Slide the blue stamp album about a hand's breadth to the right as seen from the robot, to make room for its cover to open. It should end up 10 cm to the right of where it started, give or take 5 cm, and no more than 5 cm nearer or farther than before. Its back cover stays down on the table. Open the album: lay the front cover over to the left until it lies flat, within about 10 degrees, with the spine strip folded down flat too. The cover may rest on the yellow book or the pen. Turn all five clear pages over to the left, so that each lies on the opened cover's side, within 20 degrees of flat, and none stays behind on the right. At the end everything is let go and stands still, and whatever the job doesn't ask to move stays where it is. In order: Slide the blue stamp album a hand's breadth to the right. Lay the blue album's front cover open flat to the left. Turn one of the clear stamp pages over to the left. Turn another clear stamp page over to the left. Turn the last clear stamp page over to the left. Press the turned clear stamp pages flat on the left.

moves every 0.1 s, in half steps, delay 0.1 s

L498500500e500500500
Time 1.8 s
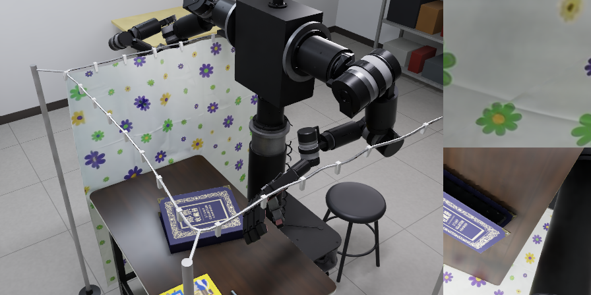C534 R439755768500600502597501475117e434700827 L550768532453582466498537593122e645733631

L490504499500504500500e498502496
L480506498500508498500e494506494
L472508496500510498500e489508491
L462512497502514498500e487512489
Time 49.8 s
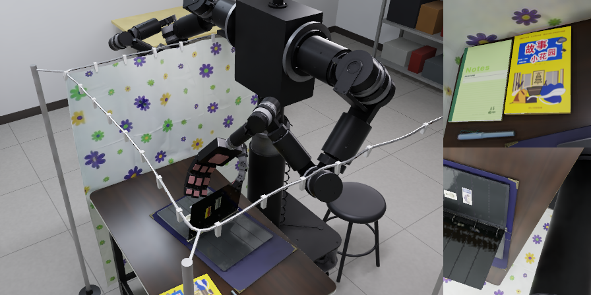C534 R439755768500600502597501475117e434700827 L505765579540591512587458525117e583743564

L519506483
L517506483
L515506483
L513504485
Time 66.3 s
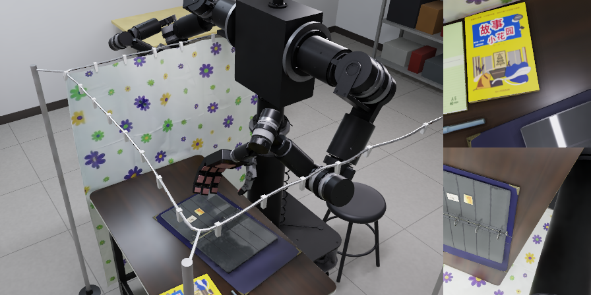C534 R439755768500600502597501475117e434700827 L509768575546585526588453497117e586744565

L445542568513500515500e515514537
L443548574513500515500e515512539
L442552579513498515500e515512543
L442556581513494515500e518512547
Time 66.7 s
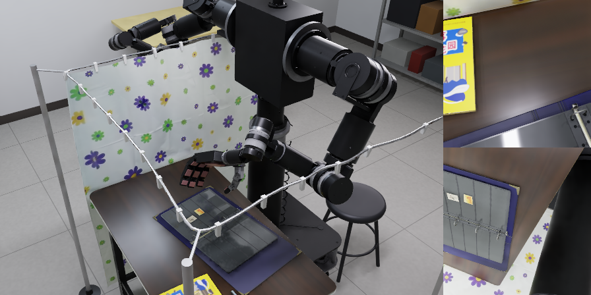C534 R439755768500600502597501475117e434700827 L496777590536587534593464493117e589746572

L444560578511494515500e520512549
L450566576507492516500e522510551
L455568574505488516500e524510552
L463572569501486516500e526508554
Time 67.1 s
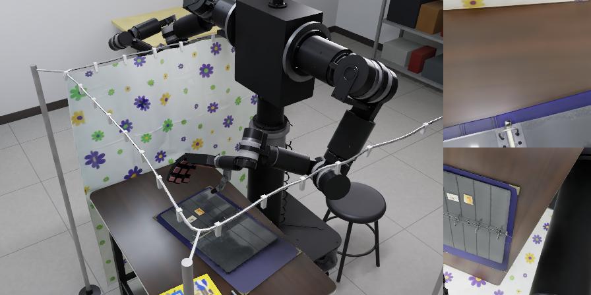C534 R439755768500600502597501475117e434700827 L483790605521588542597478497117e593749583

L471572564499486514500e524506554
L480570560497486512500e524502552
L490568551493486511500e524500550
L499566546491486511500e524500550
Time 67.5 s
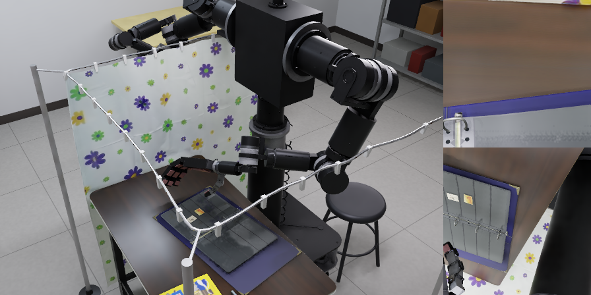C534 R439755768500600502597501475117e434700827 L476804618506591541599489509117e598750594

L505560542489486511500e524498548
L513556535486486507500e521496545
L516548529486488507500e519496541
L518540525486490507500e517494537
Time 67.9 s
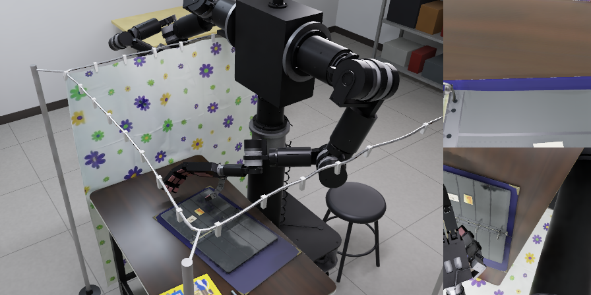C534 R439755768500600502597501475117e434700827 L477817625495595532598499520117e603749604

L522532522486490505500e514494531
L519524519488492503500e514496527
L517520513490496503500e510496521
L513514507492498503500e507496516
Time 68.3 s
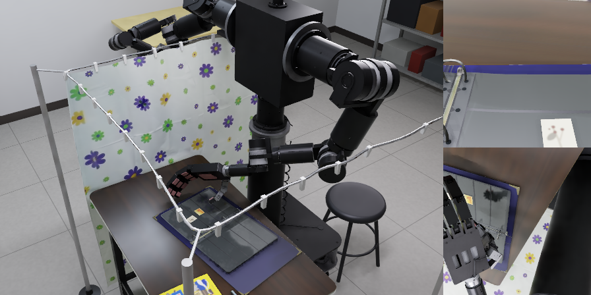C534 R439755768500600502597501475117e434700827 L481823628489597521596505526117e606748610

L508508505e505498508
L504502504e502500504
hold
hold
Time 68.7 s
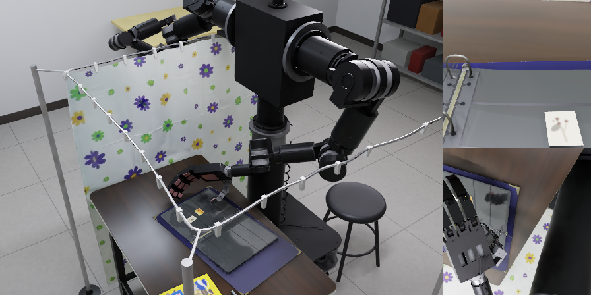C534 R439755768500600502597501475117e434700827 L482824629488597519596506527117e607748611

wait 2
L500510500
L500522500
L500524498
L498522498
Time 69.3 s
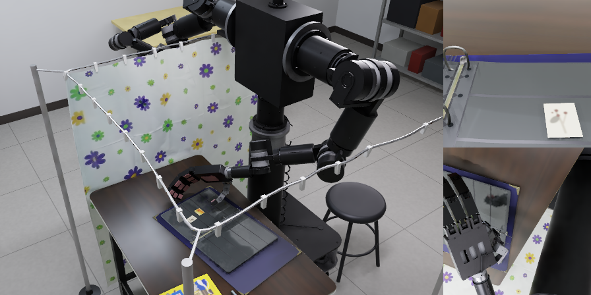C534 R439755768500600502597501475117e434700827 L482827630488597520596506527117e605748609

L500518498
L502514496
L507508491
L509502487
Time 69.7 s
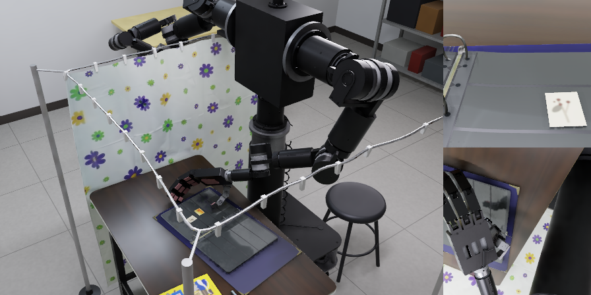C534 R439755768500600502597501475117e434700827 L483830629488597519596507527117e604749605

L511502487
L513502487
L509500491
L504496496
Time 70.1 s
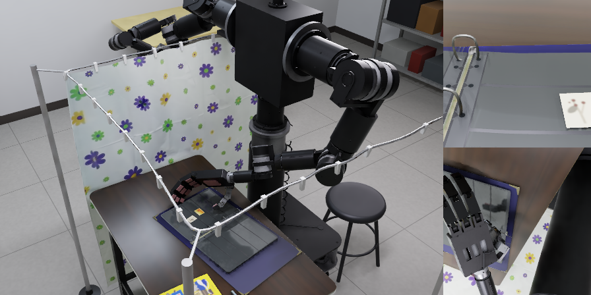C534 R439755768500600502597501475117e434700827 L485830627488597519596507527117e606750603

L504496498
L504496498
L504494496
L504494496
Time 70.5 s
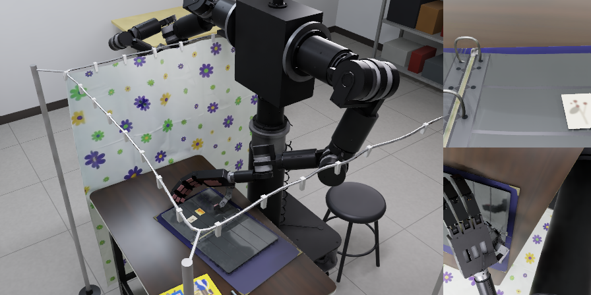C534 R439755768500600502597501475117e434700827 L485829626488597519596506527117e608750604

L504492496
L502492496
L504490498
L504488498
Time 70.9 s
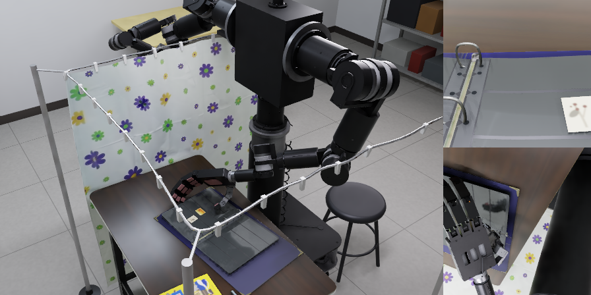C534 R439755768500600502597501475117e434700827 L486828625488597519596506527117e609750606

L504488496
L504488496
L504486496
L504484496
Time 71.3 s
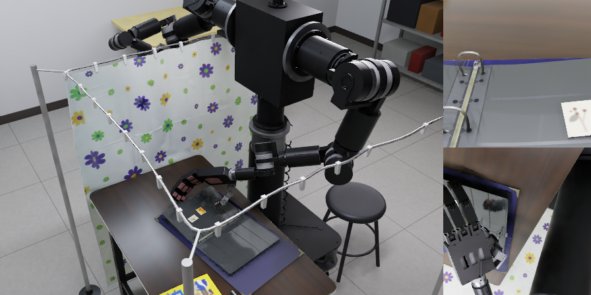C534 R439755768500600502597501475117e434700827 L487825624488597519596506527117e612749608

L504484496
L506484496
L506482496
L506480496
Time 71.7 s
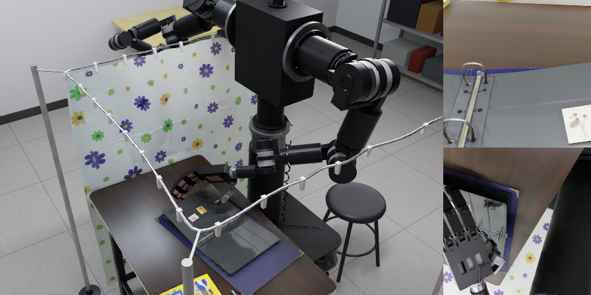C534 R439755768500600502597501475117e434700827 L488821623488597519596506527117e614748611

L506478494
L507478491
L507476491
L507476491
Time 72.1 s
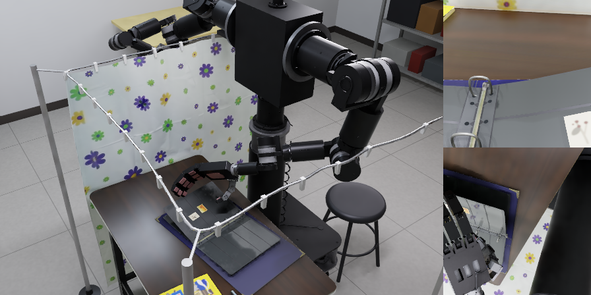C534 R439755768500600502597501475117e434700827 L489816622488597519596506527117e617747613

L506486496
L506486496
L507480491
L506484494
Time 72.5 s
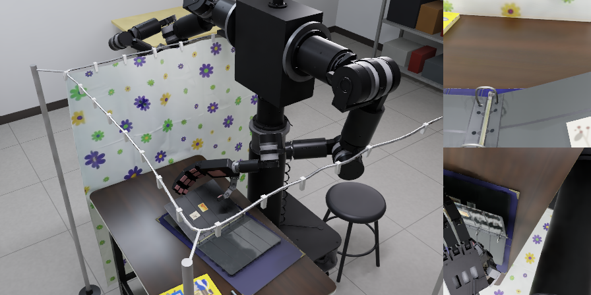C534 R439755768500600502597501475117e434700827 L490812621488597519596506527117e619747615

L506484494
L507478491
L506486494500498498500
L505486492502498496500
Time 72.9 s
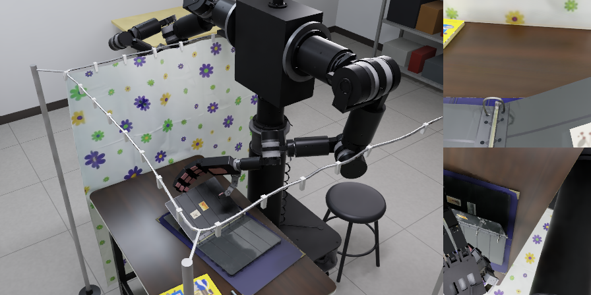C534 R439755768500600502597501475117e434700827 L491808619488597519596506527117e621746617

L505478490504500494500e502502496
L505478490e501504492
L505478488500502496500
L507478487504500494500
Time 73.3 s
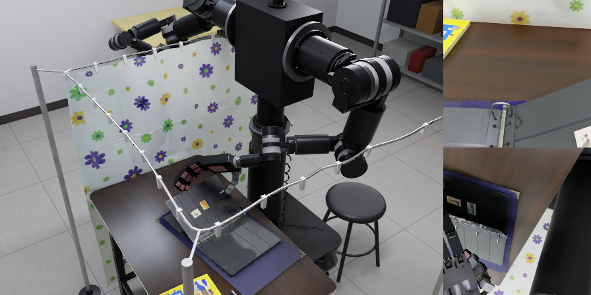C534 R439755768500600502597501475117e434700827 L492804618492597521596502527117e621745618

L505476486504500494500
L503484492
L503486490502500496500
L505480488504500494500
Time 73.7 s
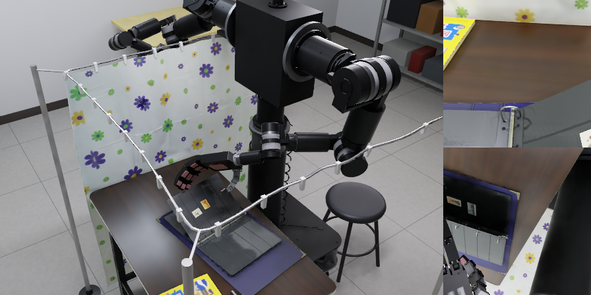C534 R439755768500600502597501475117e434700827 L494800615496597523596497527117e620745619

L507476485504500494500
L505482488e495506484
L503484488502500496500e494508478
L505480484501502492500
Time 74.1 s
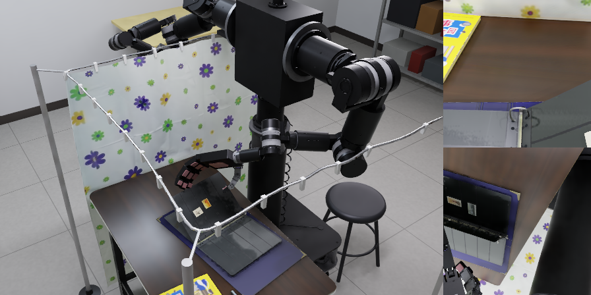C534 R439755768500600502597501475117e434700827 L495796613500597526596492527117e618745618

L507478481501502492500
L507478483504500494500
L503484488
L503484486502502496500e494510472
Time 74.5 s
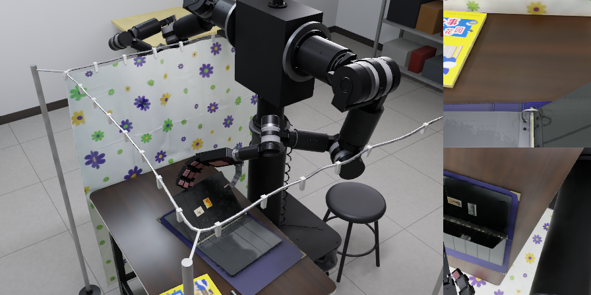C534 R439755768500600502597501475117e434700827 L496792610506596528596487526117e615746615

L507482483502504494500e489512465
L506480479500504496500
L509480481502502496500
L508480479504502494500
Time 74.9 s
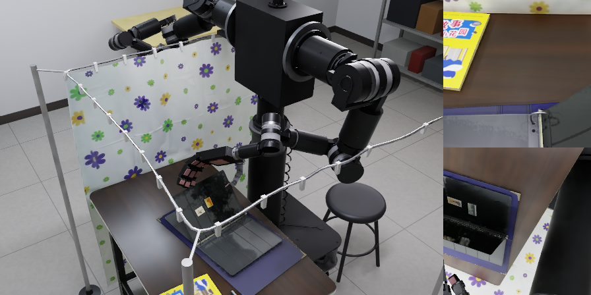C534 R439755768500600502597501475117e434700827 L498788607510595529596483523117e613748611

L505484484
L505484484502502496500
L509484481e489508467
L508482477502502496500e489508463
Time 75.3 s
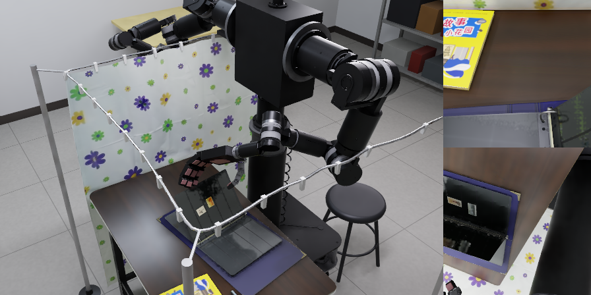C534 R439755768500600502597501475117e434700827 L500784603514594531595478522117e610748607

L510484477502502494500
L508482477502502494500
L508482477502502496500
L508482477502502496500
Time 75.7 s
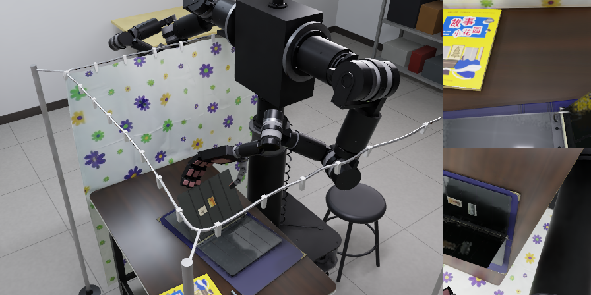C534 R439755768500600502597501475117e434700827 L502781599519593533595474520117e607749601

L507486481
L509488481502502496500
L512488479504504494500
L510488475
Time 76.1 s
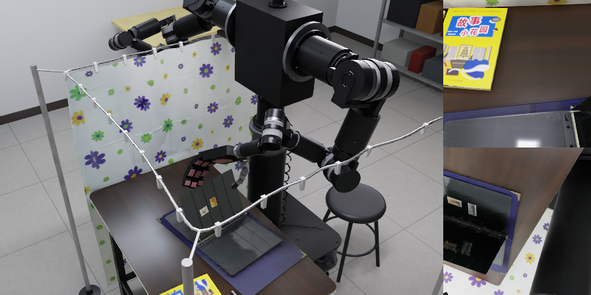C534 R439755768500600502597501475117e434700827 L504777595522591534594471517117e604750597

L510488475502502496500
L512488477502502494500
L510488477502502494500
L512488477
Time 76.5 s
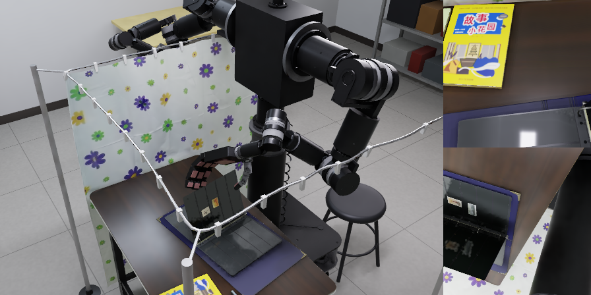C534 R439755768500600502597501475117e434700827 L507775590527590535593467515117e601750592

L508490479502502496500
L510492479
L512492475502502496500
L514494475502504494500
